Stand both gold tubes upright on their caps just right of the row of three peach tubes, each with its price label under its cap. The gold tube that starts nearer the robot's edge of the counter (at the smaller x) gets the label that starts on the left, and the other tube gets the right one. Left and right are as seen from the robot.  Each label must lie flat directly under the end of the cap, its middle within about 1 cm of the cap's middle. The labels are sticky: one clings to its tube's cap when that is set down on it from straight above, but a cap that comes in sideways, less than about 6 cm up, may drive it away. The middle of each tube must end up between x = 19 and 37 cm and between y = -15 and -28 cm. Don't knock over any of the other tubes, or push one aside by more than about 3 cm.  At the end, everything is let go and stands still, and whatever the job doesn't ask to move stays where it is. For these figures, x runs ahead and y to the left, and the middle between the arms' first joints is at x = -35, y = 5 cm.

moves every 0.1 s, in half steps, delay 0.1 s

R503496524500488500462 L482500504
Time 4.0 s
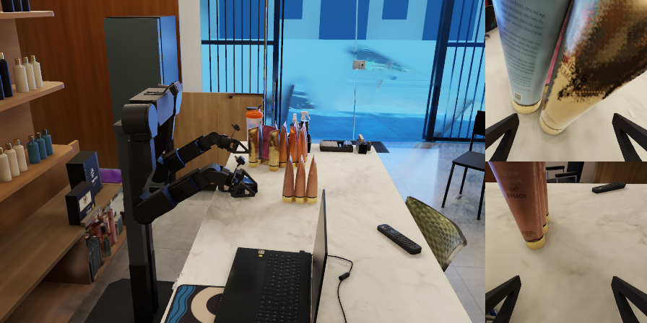C520 R509668637592538492491500400099e399692635 L504669753593537492504470405100e393692761

R506492552500474500462 L463502512
R509484565500468500475 L447502514
R509480567496466498500 L442502518e435480535
R509478569496464496500 L446498520e440478541
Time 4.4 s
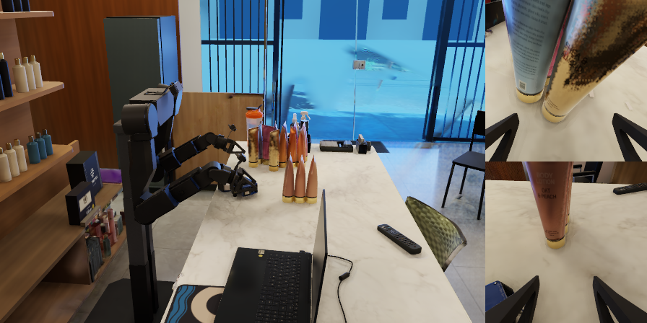C520 R510667646592538507507502400059e401691633 L498669754593537492504469405100e387691763

R507484570498462500500 L447496516
R509484567498464500500 L447496512
R513488565496466500500 L447498514
R511492567496464500500 L445498516
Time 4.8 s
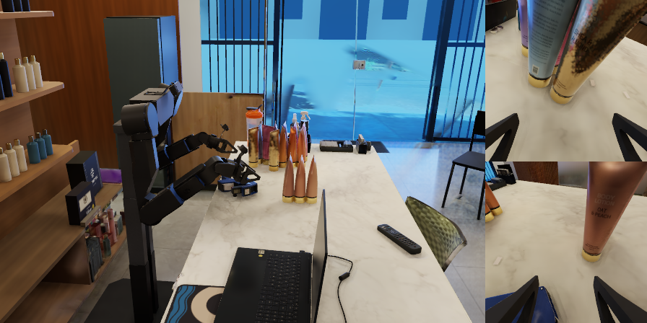C520 R512662661588536531532502405060e407689629 L489669756593537492504469405100e375687767

R511492567496464500500 L446498518
R511494565496466502500 L452496517e440466527
R511494567496466502500 L458496517e449466528
R511494567496464500500 L475494511
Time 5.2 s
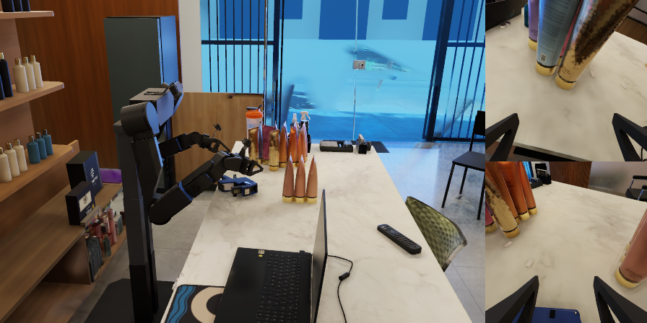C520 R513659676578536552555501417060e417687627 L480669757593537492504469405100e365682769

R511496565498464500500 L487496507
R511498563496466502500 L497494506
R511500563496466502500 L497496506
R513496567498466502500 L497496506
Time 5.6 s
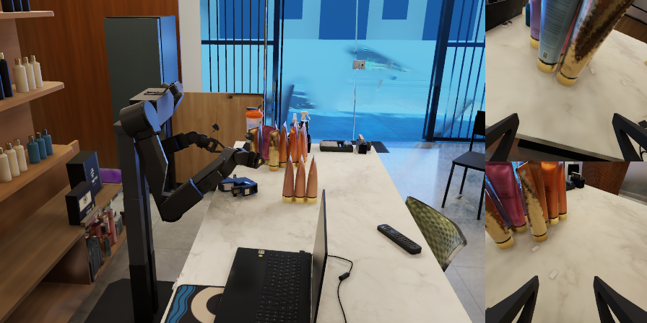C520 R515656691562536570574500433060e429683626 L478669758592537491504469405100e362680771

R513496569498466504500 L497496506
R516494573498476502500 L497496506
R519494578500486502500 L496498504
R515496581500492502500 L496502502
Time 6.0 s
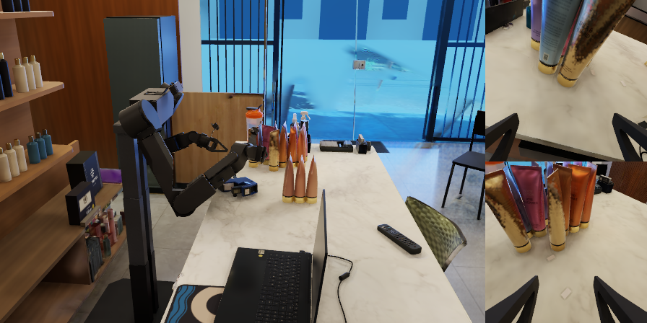C520 R518653705548537580586499449060e441678629 L478669758593537492504470405100e362680771

R519496578
R512496551
R511496545
R515502543
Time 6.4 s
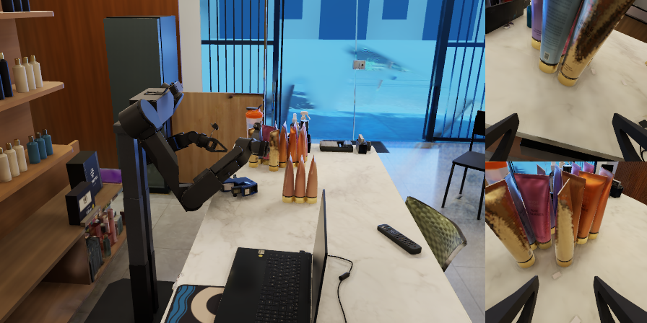C520 R521653715547537580586499450060e447677637 L477669758593537492504470405100e361680771

R516498551
R506496538
R507502527e518488502
R509504525e518486498
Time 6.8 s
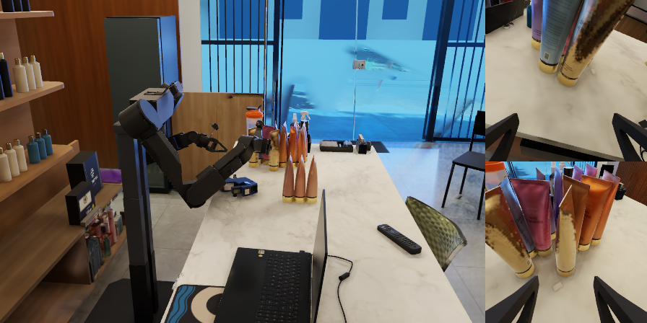C520 R523652722547536581586501450060e450675641 L477669758593537492504470405100e361680771

R509506523
R510506515
R508506517
R505502524
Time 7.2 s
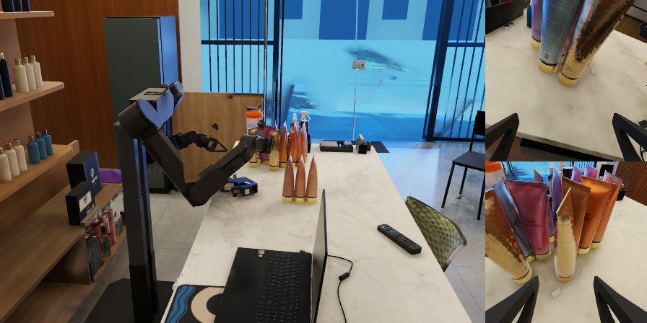C520 R525652724547537580587500450060e452673641 L477669758593537492504470405100e361680771

R503498526e516486500
R505500524e518484496
R501504512
R502508500
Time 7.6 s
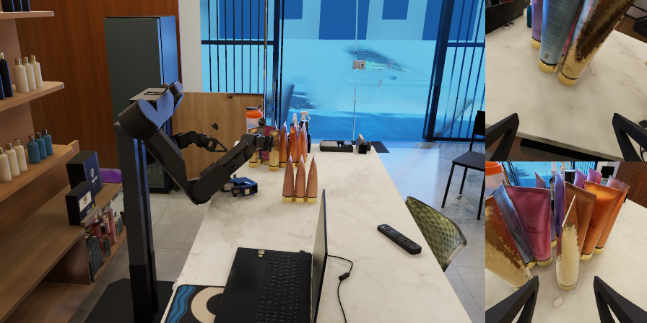C520 R526651728546537581587499450060e455672642 L477669758593537492504470405100e361680771

R500508498
R500508498
R500508498
R500508498
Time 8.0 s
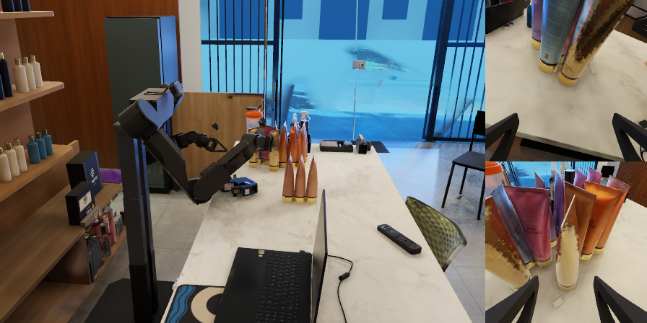C520 R526652728546537581587500450060e455671642 L477669758593537492504470405100e361680771

R500504496
R502504496
hold
hold
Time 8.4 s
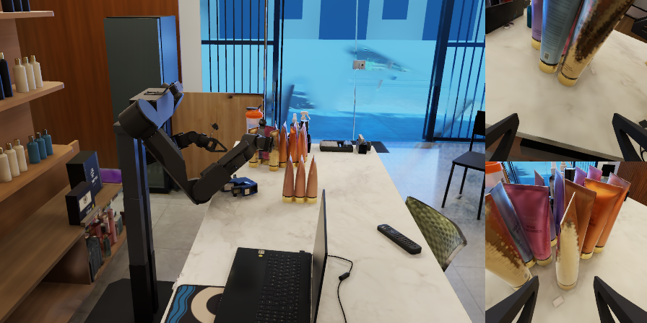C520 R526652728546537581587500450060e455671641 L477669758593537492504470405100e361680771

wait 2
R512500517
R522500534
R527498549
R521490560
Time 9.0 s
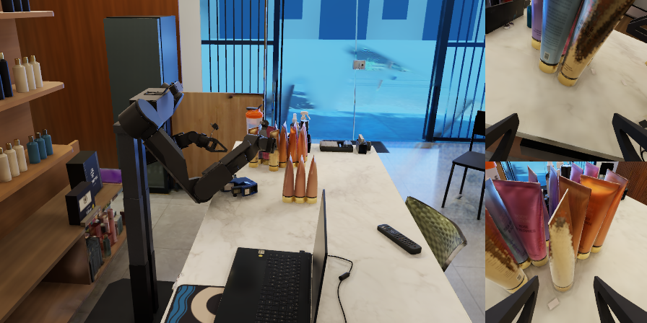C520 R530653729547538580586499450060e457669642 L477669758593537492504470405100e361680771

R514490557e533472525
R508494535e525476505
R503498528
R506500521
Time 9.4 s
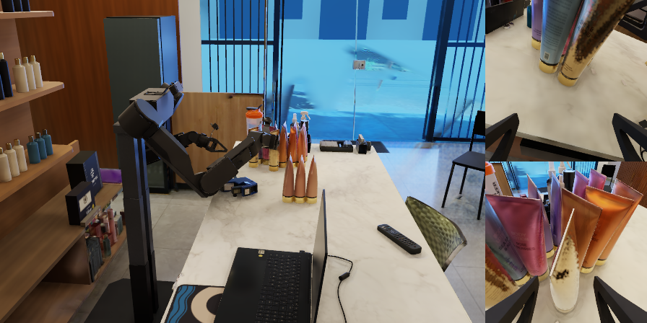C520 R533652738546537581587499451060e463665646 L477669758593537492504470405100e361680771

R509502523
R505494530e519480508
R502488534e521478508
R499490530
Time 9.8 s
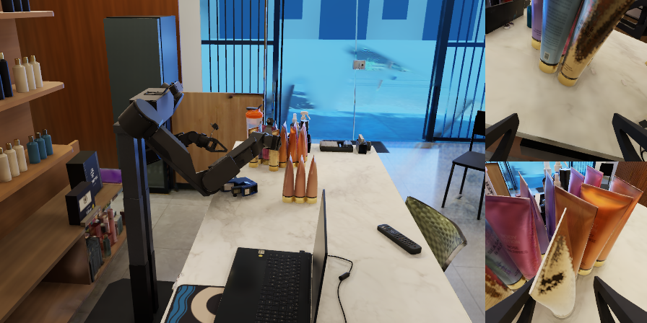C520 R535653741546538580587499450060e465663646 L477669758593537492504470405100e361680771

R504496522
R500498522
R495492525
R492486523e509490507
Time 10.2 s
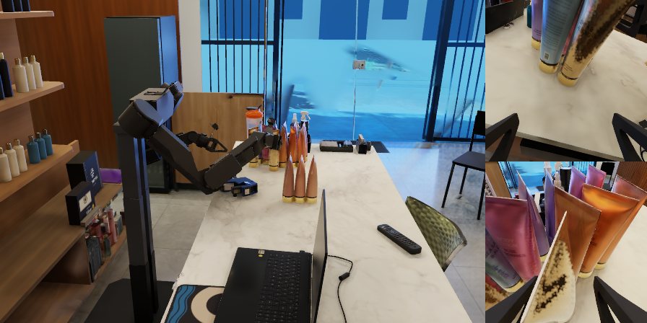C520 R536654741547539580586500450060e466661646 L477669758593537492504470405100e361680771

R492488521e509490505
R494490515
R497494506
R497494508
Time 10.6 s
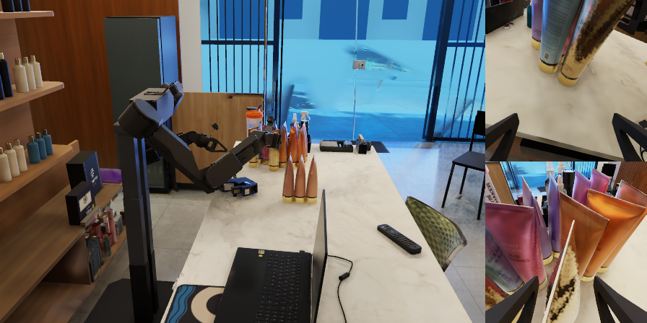C520 R536653743546538580587499450060e467660647 L477669758593537492504470405100e361680771

R497496508
R497496506
hold
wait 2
R498500502502500500460
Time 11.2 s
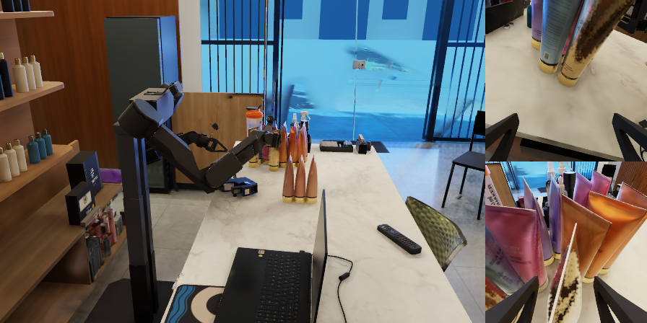C520 R536652743546538580587500451060e467660647 L477669758593537492504470405100e361680771

R500500500500500500460
R498502500500500500460
R498502500500500500468
R500502500500500500469
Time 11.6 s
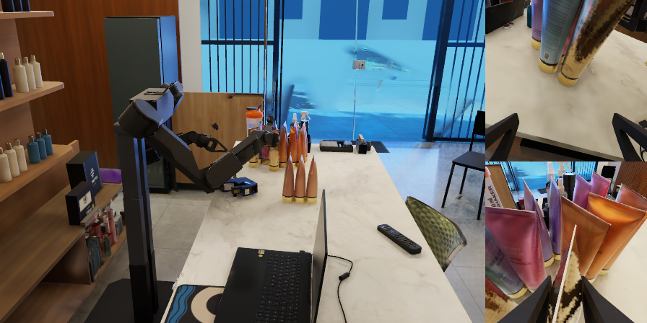C520 R536652743546537581587500450032e467660647 L477669758593537492504470405100e361680771

R500502500500500500469
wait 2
R498476498
R498452496
R495424494
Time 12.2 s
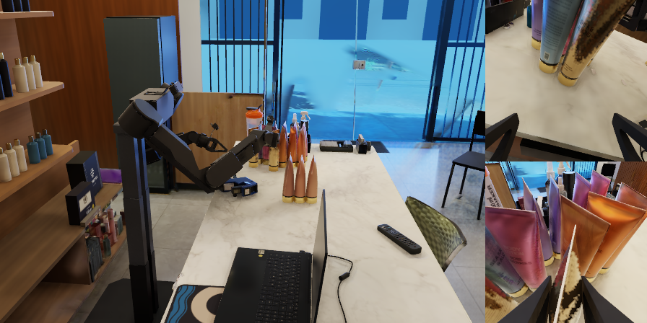C520 R535652743546539580587501450032e468659647 L477669758593537492504470405100e361680771

R495402494506498495490
R490392479507498491490e523464473
R486402463507500491490e516470460
R479440436501500490490
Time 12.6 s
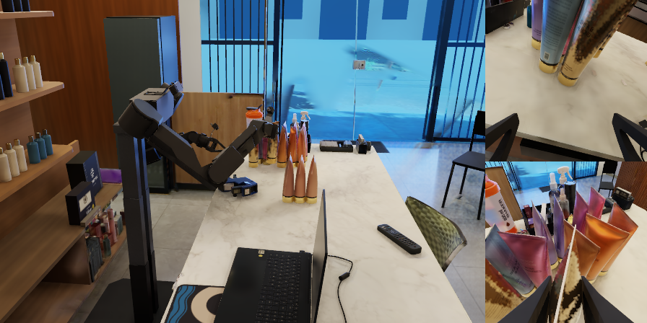C520 R533639742544539581587503451031e470656645 L477669758593537492504470405100e361680771

R481474418501502494490
R480484410502504496490
R476486412
R476482422504502496490
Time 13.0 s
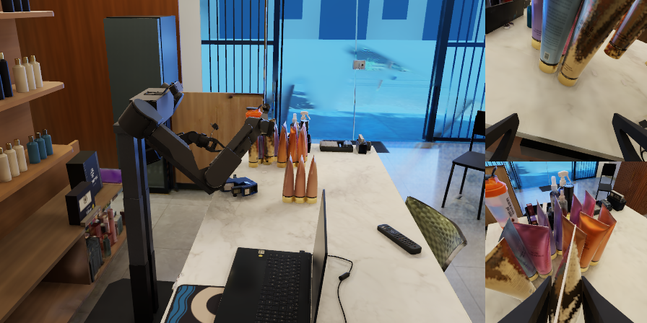C520 R529636729545540580587501451031e468656635 L477669758593537492504470405100e361680771

R481480434503502494490
R486482441504504496490
R492484461
R492486467
